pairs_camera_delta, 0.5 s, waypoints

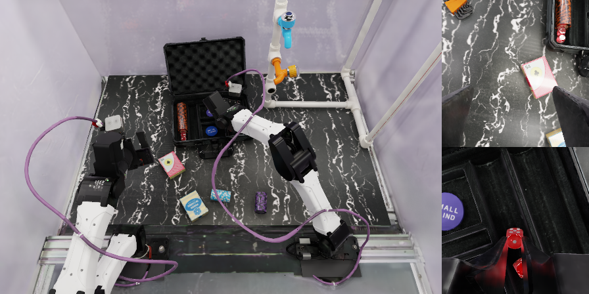R 40 -117 1123, 19 -33 93, 97 18 -14, 16. L -270 16 865, -8 -45 89, 97 -24 -3, 91. Camera 954, -2 -51 -86

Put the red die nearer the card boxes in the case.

R: position x=+0 y=-2 z=+0 rotation rx=+0.7 ry=+0.0 rz=-0.1 grip=-16 | L: position x=+0 y=+0 z=+0
